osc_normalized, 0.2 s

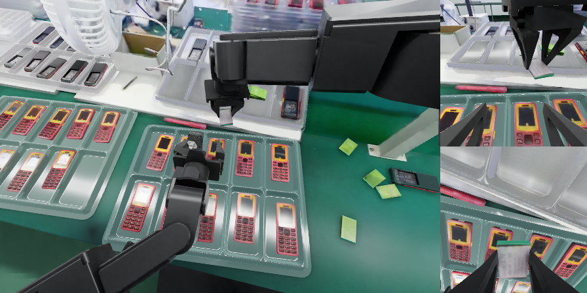R 567 10 111, -2 1 -100, 12 -99 -1, 34. L 475 63 108, 96 -14 -26, -15 -99 -2, 66. Base. Camera 217 26 529, 50 0 -86, 0 -100 0

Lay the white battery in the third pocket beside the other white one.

[-0.002, 0.023, 0.003, -0.012, -0.003, -0.018, 1.00, 0.016, -0.064, -0.033, 0.016, 0.046, 0.124, -0.29, 0.000, 0.000, 0.005]
